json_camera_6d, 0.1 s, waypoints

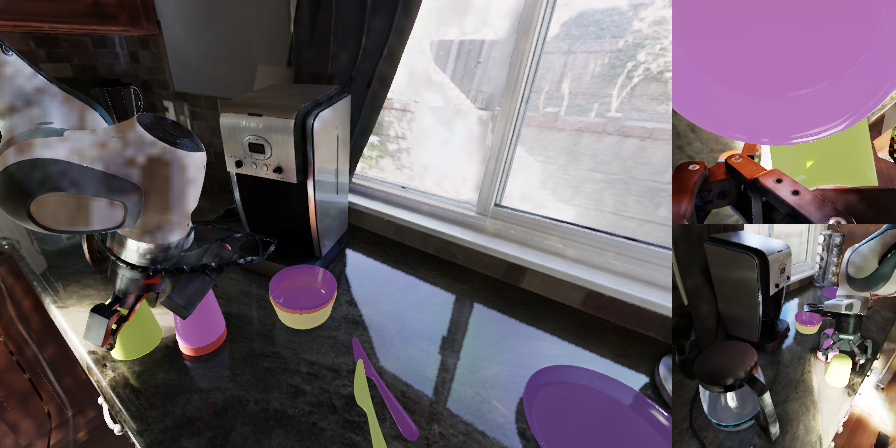R -330 160 510, -44 76 48, -17 46 -87, 88. Camera 426, 1 -88 -47
{"arm": {"position": [-0.330, 0.160, 0.510], "rotation": [0.881, 0.466, 0.077, -0.165, 0.456, -0.875], "gripper": 0.088}}

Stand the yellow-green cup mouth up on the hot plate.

{"arm": {"position": [-0.334, 0.158, 0.514], "rotation": [0.875, 0.479, 0.076, -0.179, 0.465, -0.867], "gripper": 0.048}}
